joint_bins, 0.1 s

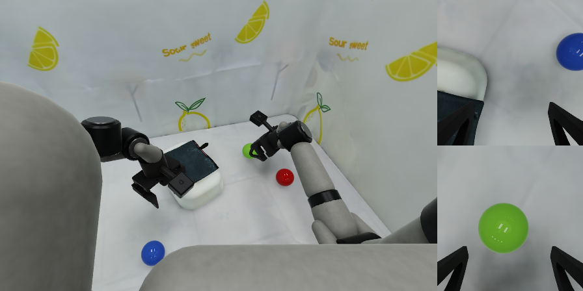R joints -1 3 -12 -105 -48 54 -64, 590 -87 65, 41 39 -83, 71 -70 2, 81. L joints -43 74 -63 -122 -18 -3 -68, 362 195 128, -16 -12 -98, -78 63 5, 72. Torso joints 658. Base. Camera 61 59 627, 69 0 -72, 0 -100 0

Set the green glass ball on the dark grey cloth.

128 122 130 140 129 121 134 231 128 128 128 128 128 128 128 203 128 128 128 128
